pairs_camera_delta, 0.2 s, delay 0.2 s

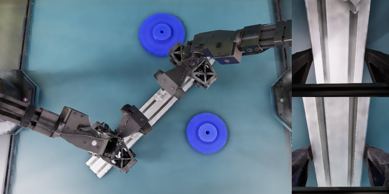R 134 -72 801, 3 24 97, -71 -68 19, 60. L -90 151 753, 4 23 97, 71 68 -19, 60. Camera 787, -3 -23 -97

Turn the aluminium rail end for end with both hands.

R: position x=+1 y=-1 z=+0 rotation rx=+0.2 ry=+0.1 rz=+0.0 grip=+13 | L: position x=-1 y=+1 z=+1 rotation rx=+0.1 ry=+0.1 rz=+0.5 grip=+13
